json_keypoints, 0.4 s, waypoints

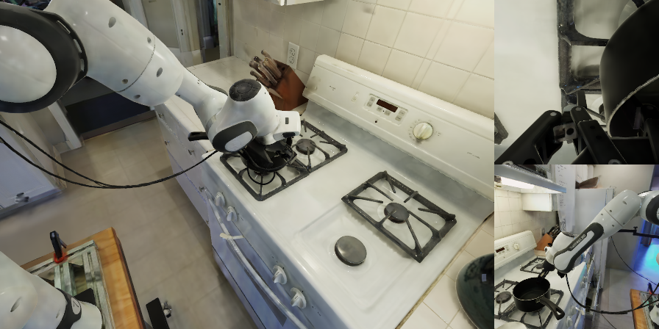R 704 103 84, 49 6 -87, -10 99 1, 40. Camera 277 -335 634, 39 60 -70, 84 -54 0
{"arm": {"points": [645.2, 95.9, 188.0, 707.3, 72.5, 83.6, 701.2, 132.6, 83.9]}}

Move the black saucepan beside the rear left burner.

{"arm": {"points": [646.1, 96.8, 189.3, 708.6, 75.7, 85.2, 702.6, 131.8, 85.5]}}
